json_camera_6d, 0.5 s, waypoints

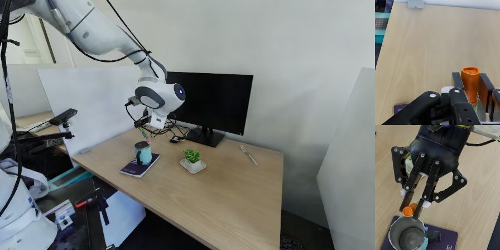R -256 -1 791, -67 35 66, 51 -42 75, 18. Camera 571, -1 -92 -40
{"arm": {"position": [-0.256, -0.001, 0.791], "rotation": [-0.541, -0.835, -0.101, 0.514, -0.423, 0.746], "gripper": 0.018}}

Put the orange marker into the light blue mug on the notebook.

{"arm": {"position": [-0.289, 0.018, 0.852], "rotation": [-0.303, -0.945, -0.127, 0.654, -0.303, 0.693], "gripper": 0.000}}
